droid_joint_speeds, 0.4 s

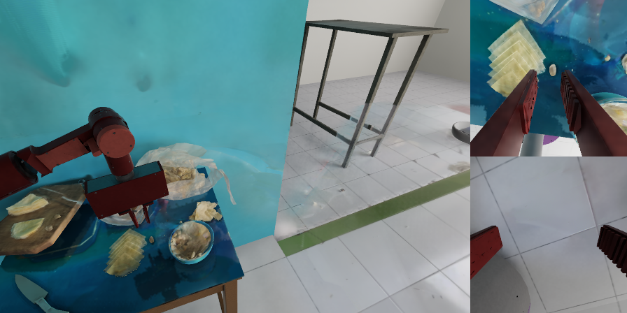R joints 117 -77 -88 -77 18 51 -7, 374 -380 -426, 23 3 -97, 1 -100 -3, 92. L joints -32 72 -16 -75 -76 101 -83, 716 252 87, 4 3 -100, 49 -87 -1, 21. Base. Camera 322 0 567, 82 0 -57, 0 -100 -1

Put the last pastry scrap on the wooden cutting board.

[0.00, 0.00, 0.00, 0.00, 0.00, 0.00, 0.00, 0.00, 0.04, 0.01, 0.02, -0.01, 0.02, -0.04, -0.01, 0.76, 0.000, 0.000, 0.000]
